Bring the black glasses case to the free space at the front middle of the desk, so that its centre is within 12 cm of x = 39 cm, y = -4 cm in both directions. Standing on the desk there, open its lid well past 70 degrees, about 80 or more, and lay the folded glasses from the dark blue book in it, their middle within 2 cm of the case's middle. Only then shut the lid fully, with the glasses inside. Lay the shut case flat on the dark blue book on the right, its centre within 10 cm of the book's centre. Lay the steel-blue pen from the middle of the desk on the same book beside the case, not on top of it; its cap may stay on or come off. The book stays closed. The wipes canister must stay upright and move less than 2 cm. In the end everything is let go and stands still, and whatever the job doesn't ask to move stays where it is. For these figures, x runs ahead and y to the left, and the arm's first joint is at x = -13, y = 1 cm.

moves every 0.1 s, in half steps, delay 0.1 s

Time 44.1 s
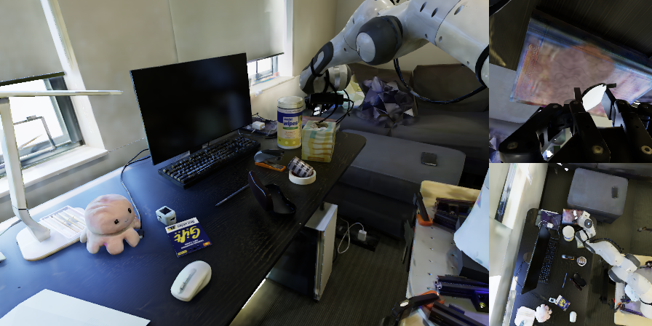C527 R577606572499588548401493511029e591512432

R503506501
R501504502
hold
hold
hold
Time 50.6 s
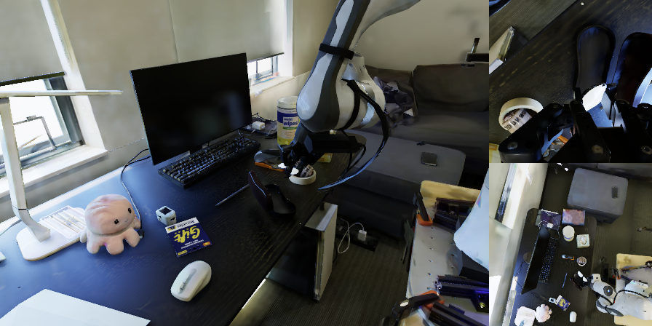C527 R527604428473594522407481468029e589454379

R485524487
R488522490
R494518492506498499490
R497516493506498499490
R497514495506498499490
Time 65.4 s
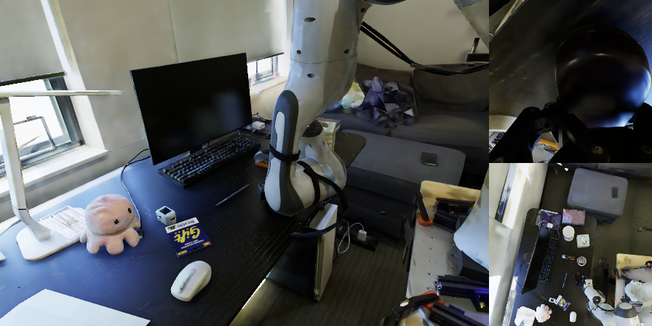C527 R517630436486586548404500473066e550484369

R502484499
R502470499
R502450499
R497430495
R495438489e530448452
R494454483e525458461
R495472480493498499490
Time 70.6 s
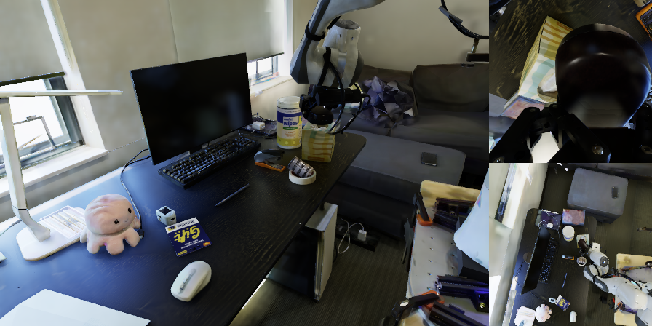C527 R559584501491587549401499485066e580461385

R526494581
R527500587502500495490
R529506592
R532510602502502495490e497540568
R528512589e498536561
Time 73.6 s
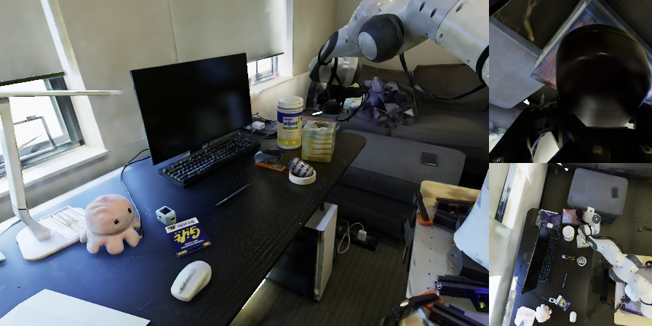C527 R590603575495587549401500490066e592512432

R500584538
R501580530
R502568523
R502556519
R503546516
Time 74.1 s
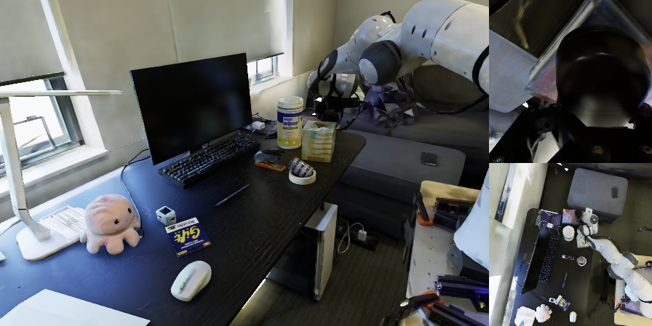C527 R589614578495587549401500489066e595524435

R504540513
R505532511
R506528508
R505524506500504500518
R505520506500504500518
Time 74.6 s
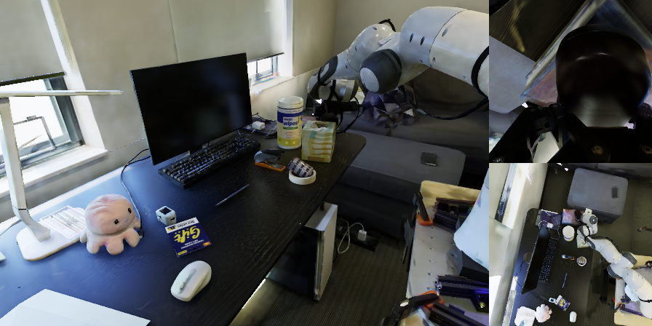C527 R589616579495587550401500489066e596528435

R507520505500504500518
R508522503498504501509
R507524501
R505518502
R499510503
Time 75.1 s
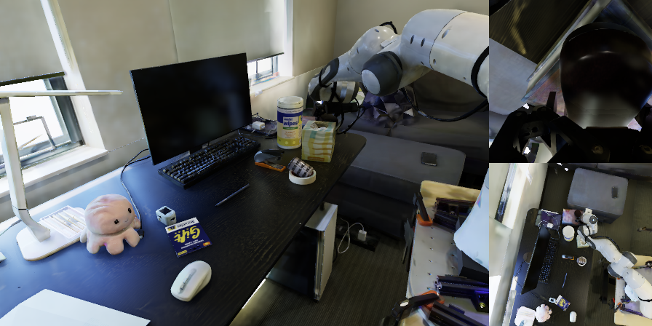C527 R590618580495587549400500491084e597530435

R496502502
R496498500
R497496499
hold
R502482495
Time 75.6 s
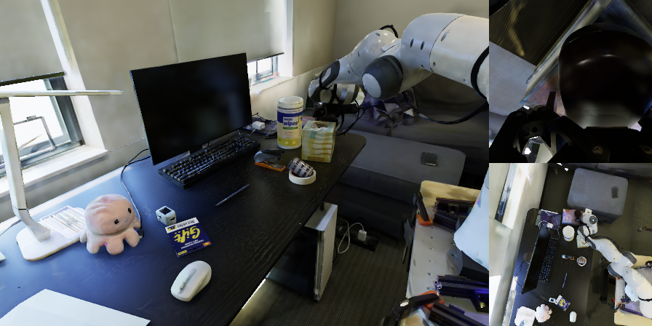C527 R590619580495587550400500491084e598531436

R503464492
R504438485
R504414476
R505396460
R505384446
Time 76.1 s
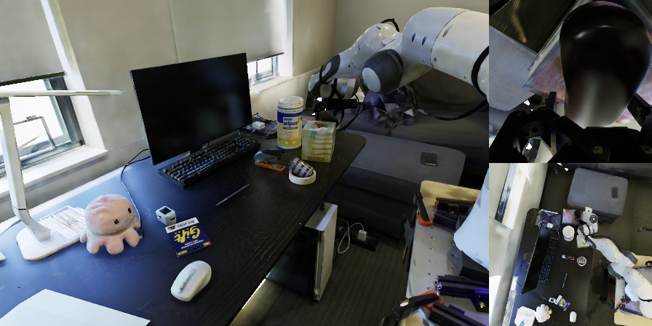C527 R590609582495586551400499491084e597525435

R504414445
R506450448
R509482454
R511502459
R511504468
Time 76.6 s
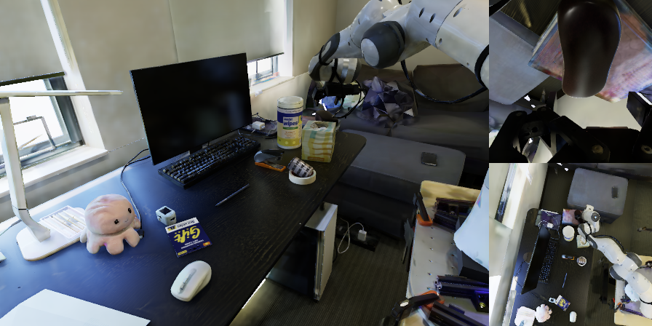C527 R589598579494586550400499491084e594513433

R509500473
R510500475
R515510475
R519524475
R522532481
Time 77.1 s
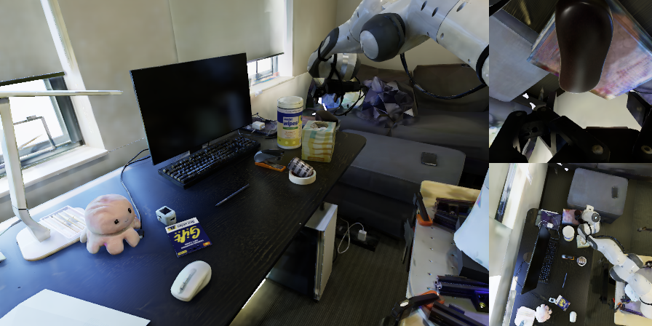C527 R588595577494586551401500490084e593508432

R516530488
R509520496
R501508502
R496500506
R495498507
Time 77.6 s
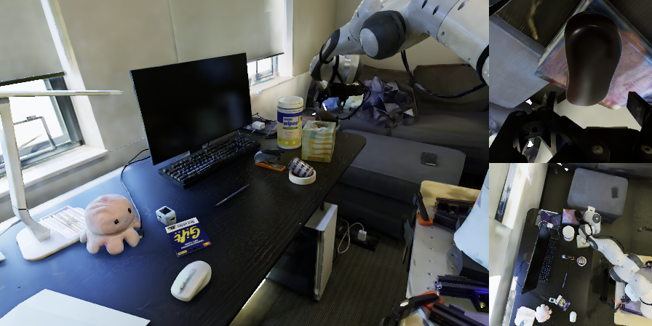C527 R591599574496587549400500491084e592507431

R496498506
R497498508
R499498507
R499498507
R499500507
R501502506
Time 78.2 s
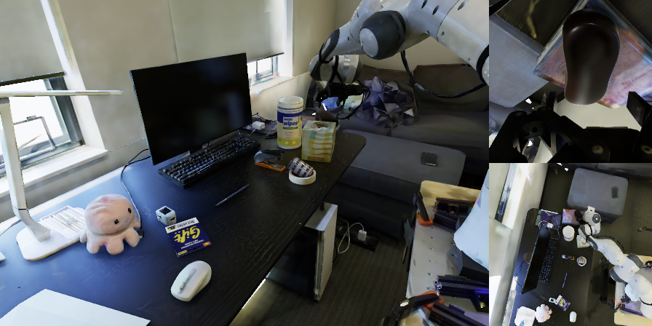C527 R590598575495587549400500491084e592508431

R502504504
R502504504
R502506504
R502504504
R501504502
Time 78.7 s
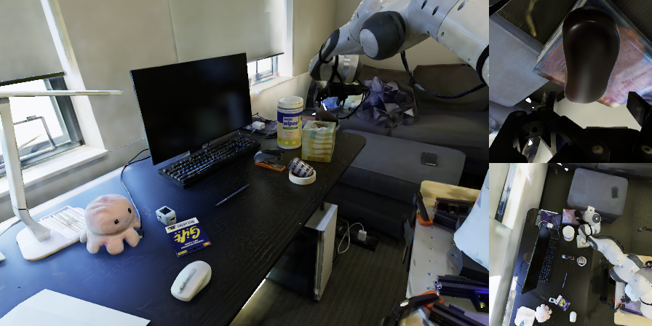C527 R590598575495587550400500491084e592508432

hold
hold
hold
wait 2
R490492476500504500494
R481486451500506500494
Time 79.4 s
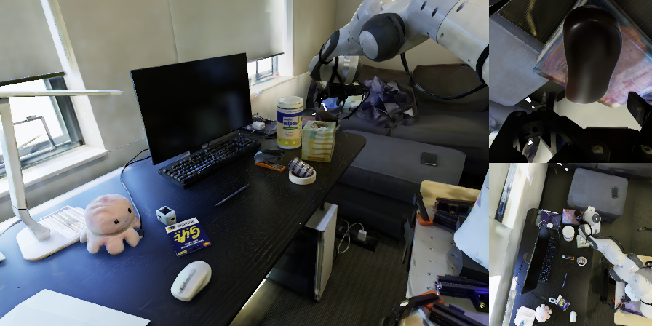C527 R590599575495587550400500491083e592508431

R472478425500510500487
R466468403502512499491
R467462387499514498493
R468460375499514498491
R474460368499514498491
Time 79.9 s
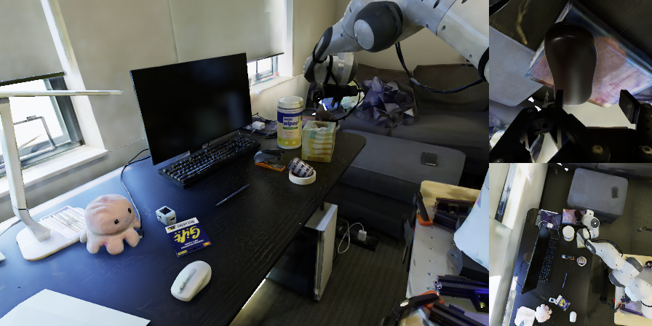C527 R584596568498586551400500495068e586501427

R476462365500514500493
R488472388498510501500
R486476389498510501492
R485476387498512501492
R477474380500514500494
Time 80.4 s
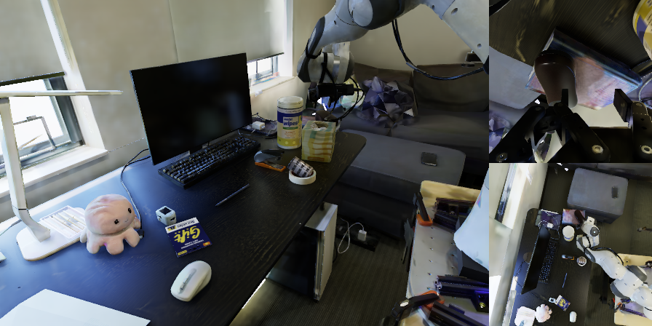C527 R578591552502586551400501502051e577488415

R480480399500510500500
R476482396500510500493
R475484394500510500493
R474482386502512499495
R481486405502508499500
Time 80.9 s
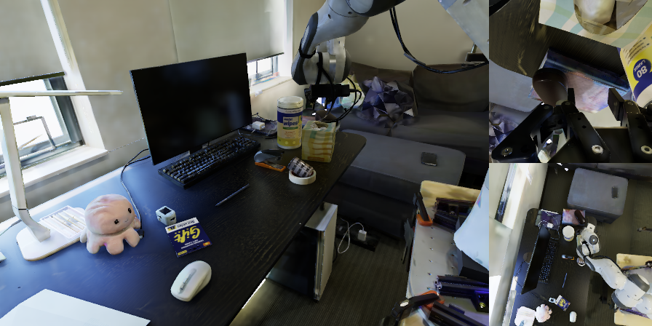C527 R572588540505586551400501509044e571483406

R475488403500508500495
R473492400500510500495
R470490392500512500495
R479492410499508498500
R473498408499508498500
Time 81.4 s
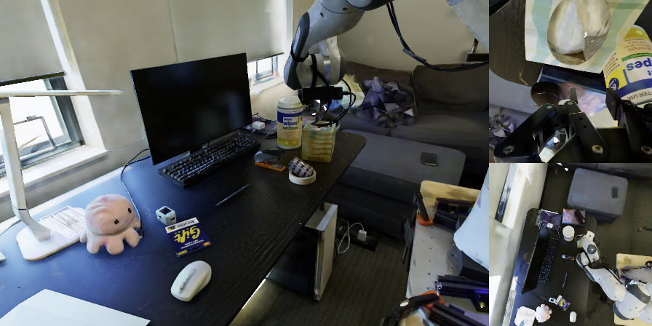C527 R563587528508585552401500515039e564479394

R474502406499510498500
R469504399499512498500e481476420
R479506417499508498500e490478438
R477512416498510496493
R477514416498510496493
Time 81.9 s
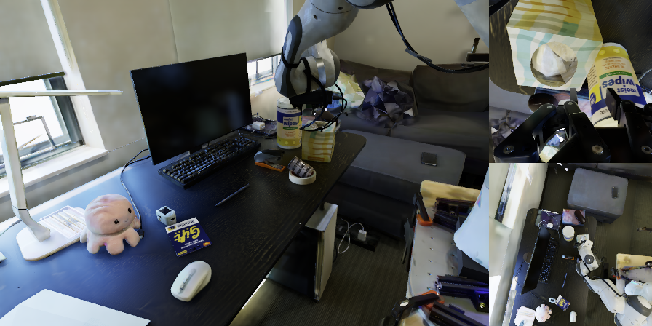C527 R553586515511584553402499521038e558478381

R470516410498512496495
R480516427497510495500
R478520428499510494500
R477524429499512494500
R471526423499514494500
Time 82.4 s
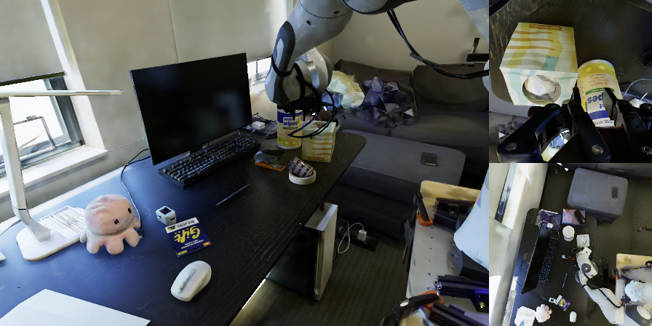C527 R544587503513585552404498527032e553480370

R483522437499510494500
R481524438501510493500
R478526437501512493500
R470528430499514494500
R482522444499512494500
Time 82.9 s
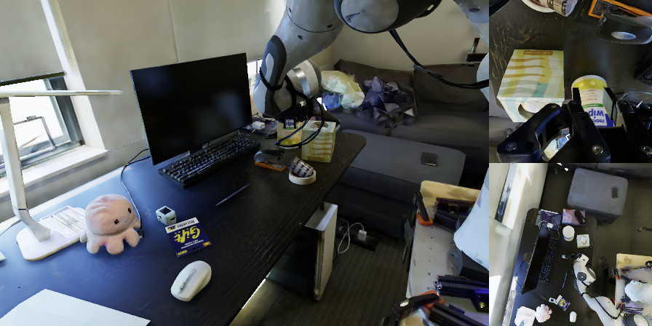C527 R534591493516585551406498533032e548485360

R476520447501512493500
R472522447501512493500
R463524442501514493500e487530451
R474518455501510493500e491522462
R473518453503512492500
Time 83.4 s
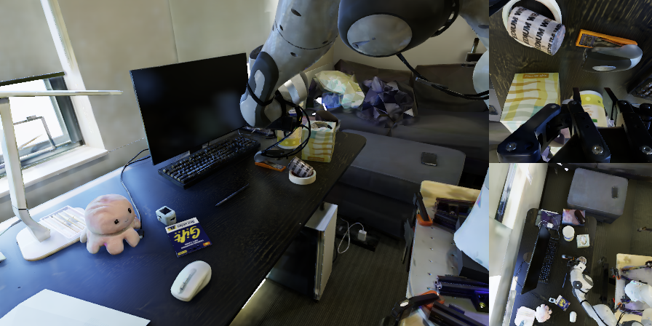C527 R523595482520585550408499539032e545490351

R472520451501512493500
R464522444501514493500
R477516458504510494500
R475516457504512494500
R472516456503512492500
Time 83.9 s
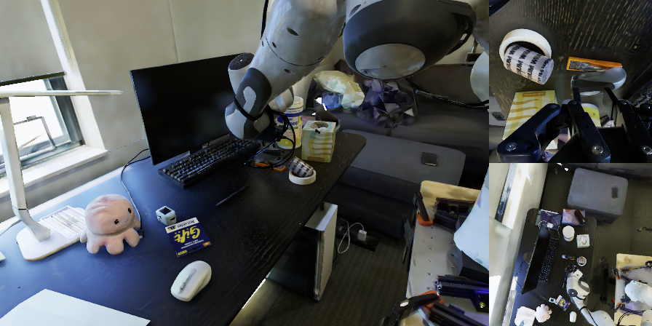C527 R514599473522584549410498544032e544496344

R463520447503514492500
R474512461503512492500
R474514459503512492500
R471514459503512492500
R462516449504514494500
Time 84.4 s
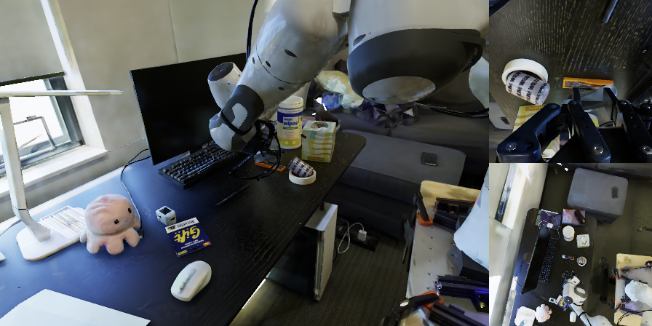C527 R505602464526584547413499549032e543500340

R475512463504512494500
R472514460505512493500
R468516458505512493500
R459518451504514494500e495520498
R472514465504510494500e496512502
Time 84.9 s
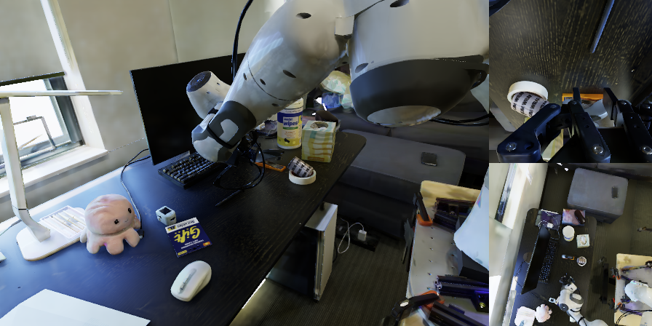C527 R494606454529584546417499555032e542506336

R468516462504512494500
R466518458502514495500
R459518453502514495500
R467516465502512495500
R473514473504510494500
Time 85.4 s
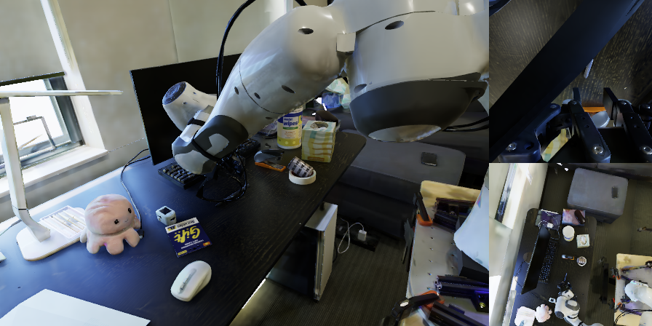C527 R484609444533583544420499560032e541510335

R480512481504510494500
R481510485502510495500
R485508487502508495500
R489506492502508495500
R494504496503506496500
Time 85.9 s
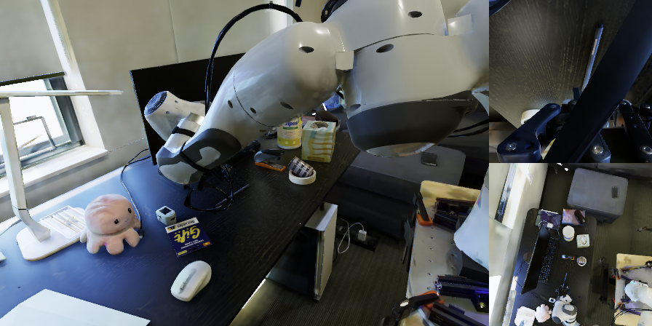C527 R479612439535583544422500563032e540514336

R496502497503506496500
R498502496501506497500
R498500496500506496500
R498500496500506496500
R501498502500506496500
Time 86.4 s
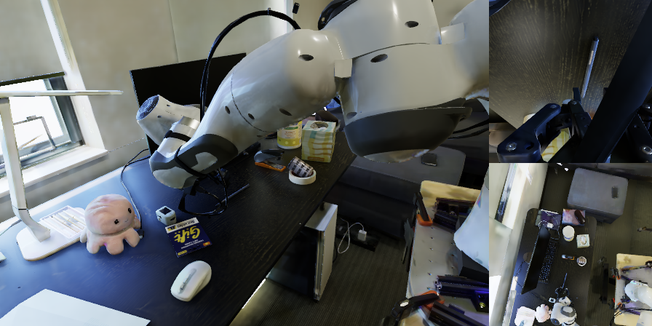C527 R476613436536583543424500564032e539516336

R505498506
R511496508
R512496510
R513496509
R510496506
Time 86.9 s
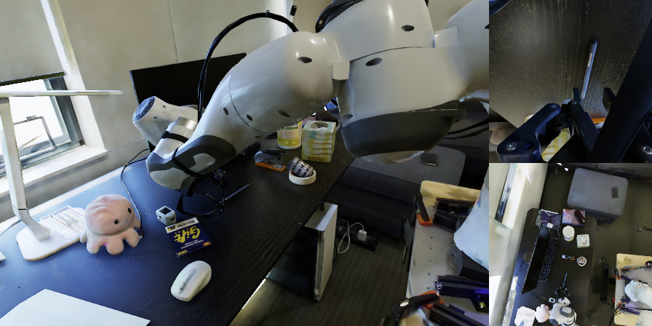C527 R476613437537582543424500565032e539517338

R507496501
R503496496
R501496493
R501496493
R501496493
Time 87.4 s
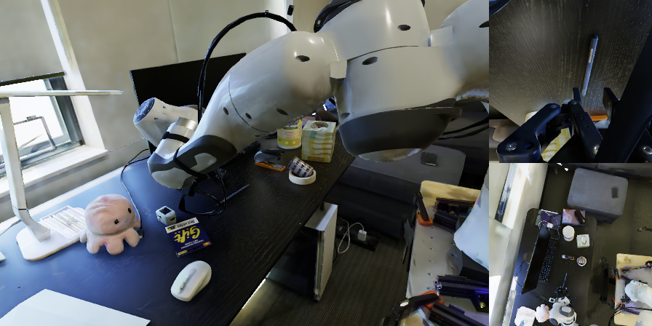C527 R476613438539581543425500566032e539517339

R503496496
hold
R504500500
R505502502
R504502500
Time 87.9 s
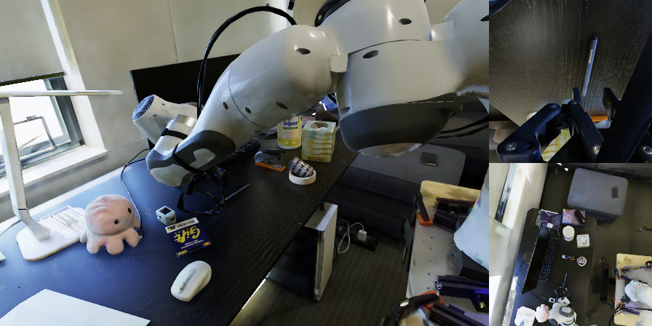C527 R476612437538582542425501566032e539516339

R504502500
hold
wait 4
R500520509
R500542518
R500564527503500501495
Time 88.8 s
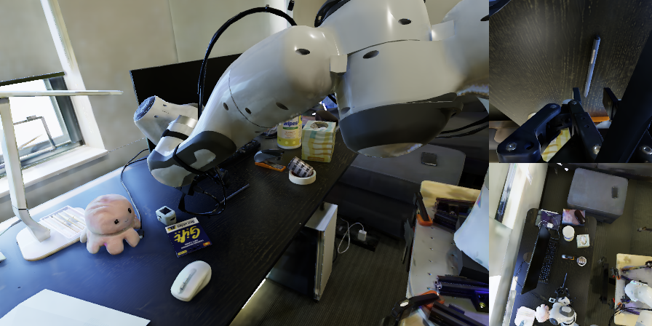C527 R477613437539582542425501567032e539516339

R499580538504500503495
R498582541505500502495
R494580538
R487568528
R481558520
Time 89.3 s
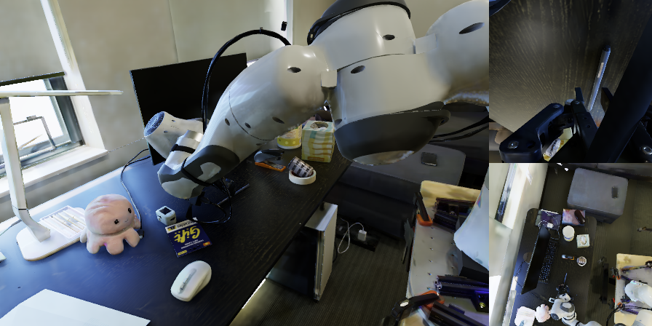C527 R481625440540582542426503567027e538520342

R479542517
R478530515e495526522
R480524514e496522520
R481520516
R483518515
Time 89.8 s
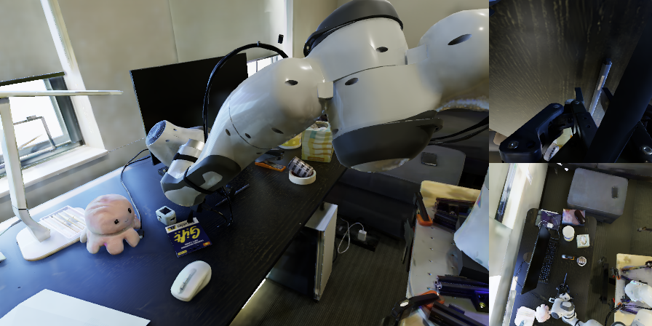C527 R480628440540582542426502567027e537523344

R485516514
R487514515502500504472
R493512512503500501472
R495508507502500499476
R496506502500500500486
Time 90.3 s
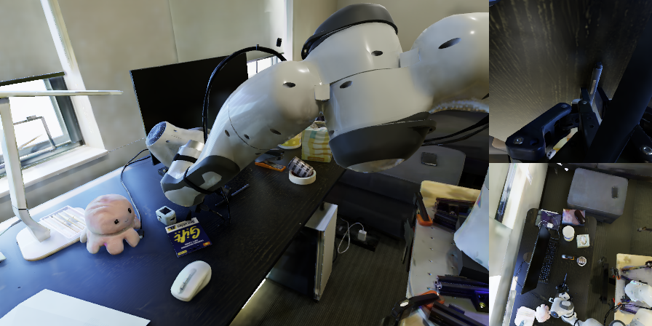C527 R478630443538582543426500567007e537524345

R499504498500500500492
R503504496500500500493
R503504496499500498493
R503504496
R503504496
R503504496
R503504496
R503488496
R503472496
R505452496
R505434496
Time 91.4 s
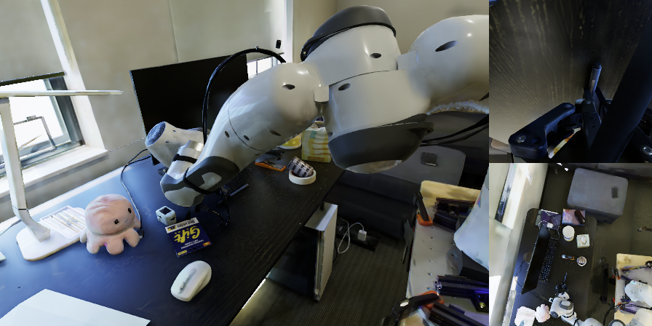C527 R477629443538582543426500567007e537525346

R506438495
R511448490
R514462489
R517468489
R517470489
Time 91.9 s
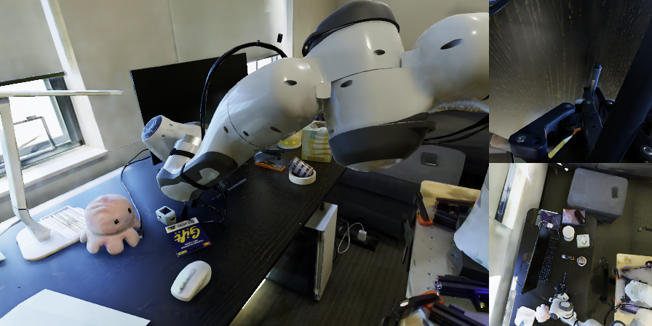C527 R476625444538581544426498567007e537523345

R517470489
R515474490
R514480491
R510488493
R505496497
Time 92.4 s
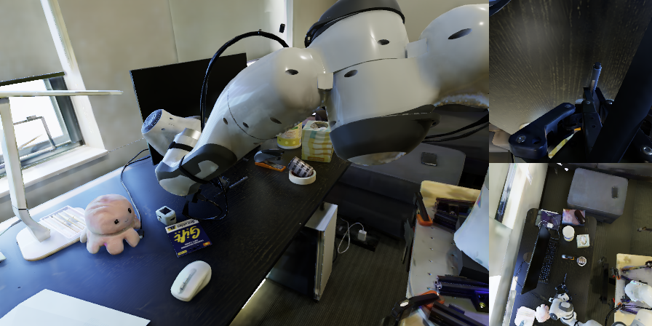C527 R478621442539582542426501567007e537521344

hold
R499504503
R497504504
R497504504
R495506503
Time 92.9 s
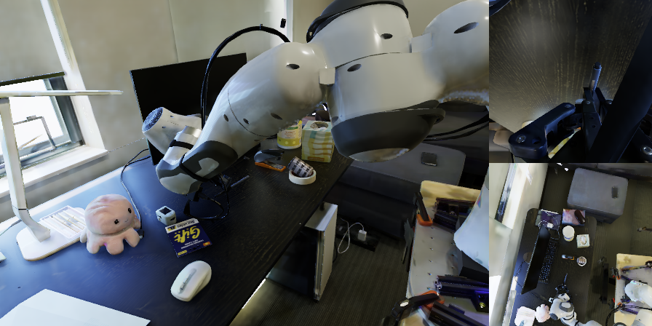C527 R479621442539582542426501567007e538519343

R495506503
R495504503
R495504504
R495504504
R495504504
R499468507
R503432512
R531404532501492502493
R559386543498486501493
R583406547497482499493
R595434545495480498493
R598460541495480498493e525420479
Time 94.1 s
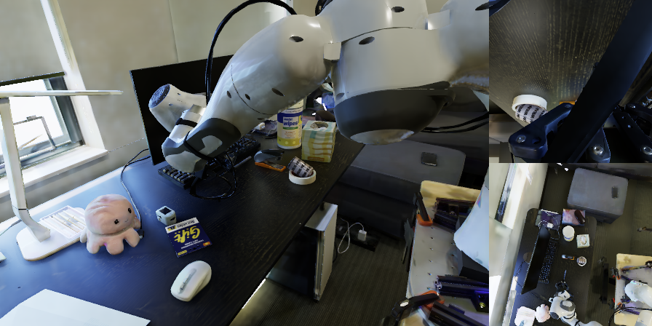C527 R485605452537580547421500561007e539511342

R578478527496484500493
R575480526496484500493
R573478527496482500493
R579476535496480500493
R566478526496484502493
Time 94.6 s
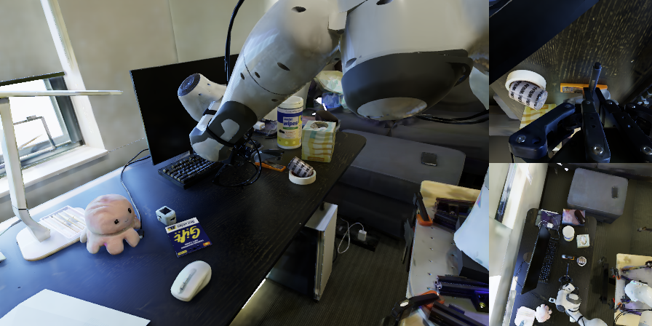C527 R498603462534580550415503553007e541504341

R568474529496484502493
R570472535496482502493
R577470545496480502493
R566474535496484502493
R568474536496484502493
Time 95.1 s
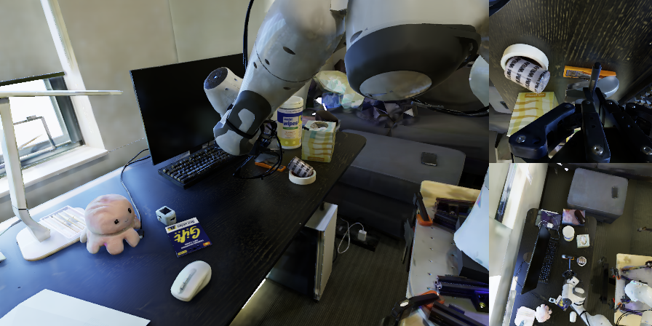C527 R510600470530579553411504545007e543498343

R570472539496482502493
R576470546496480502493
R564474536496484502493
R567474537496484502493
R566474539496482502493
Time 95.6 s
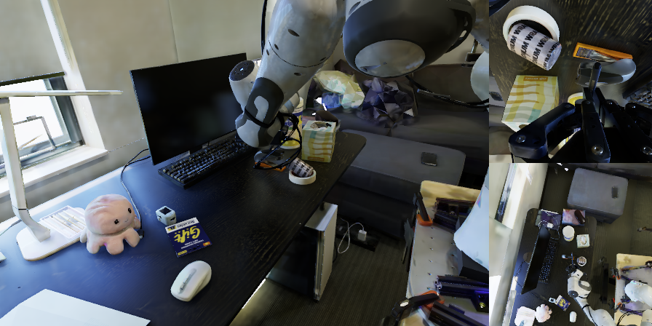C527 R521597479526579556407506536007e545493348

R573474545496480502493e533430559
R561480535495484503493e532436553
R564480536493484503493
R564478536494482505493
R569476542495480504493
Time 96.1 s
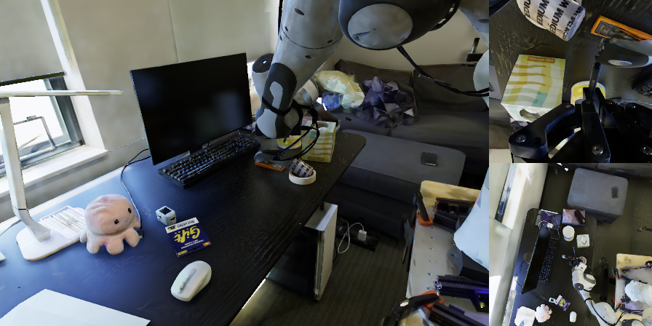C527 R533594488522578558404508527007e547486356

R560482531495484504493
R562482532495484503493
R562480536495482503493
R570478544496480502493
R559480534497484504493
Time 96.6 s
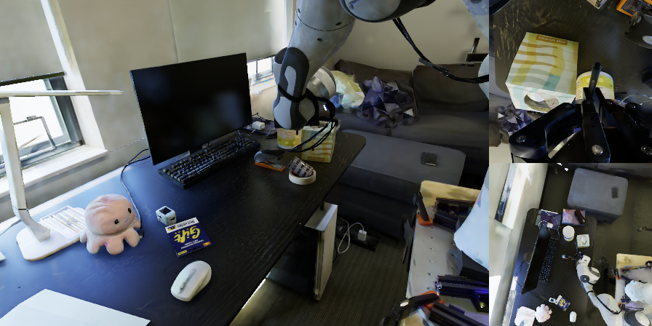C527 R544592497518579559402509517007e552480367

R564478536497484504493
R564478536497482504493
R571476541497480504493
R561478530497484504493
R564478536497482504493
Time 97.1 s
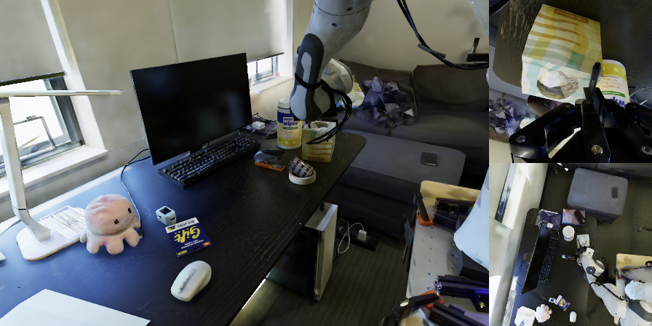C527 R556589507513579560401510508007e561474380

R563478538496480502493
R568478545498478501493
R558480536498482501493
R552480548500480500493
R545484556500476500493
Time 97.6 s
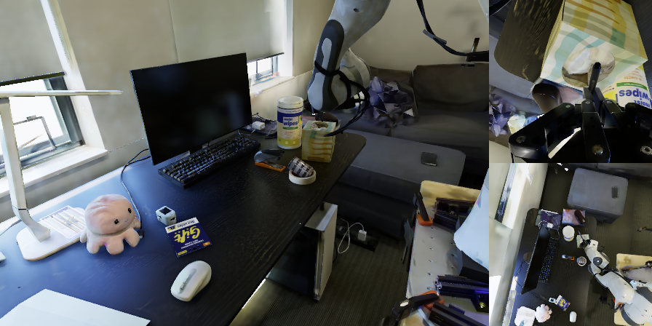C527 R567587515507580560401511497007e573470392

R549488569499472498493
R544490559501478497493
R542492568501476497493
R530500572501472497493
R527510583501466497493
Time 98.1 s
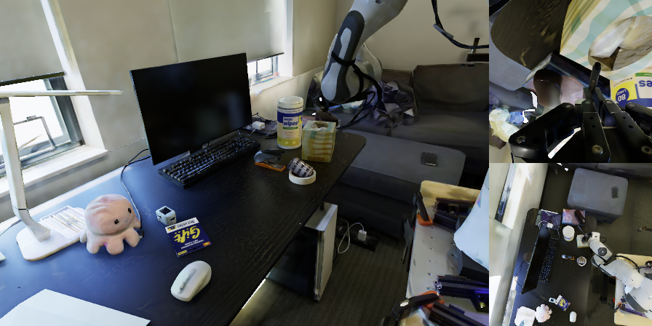C527 R574586527498580560402511482007e589468404

R526510567501474497493
R525520575500474496493
R513534581499472494493
R502546590497468493493
R502554601497466493493
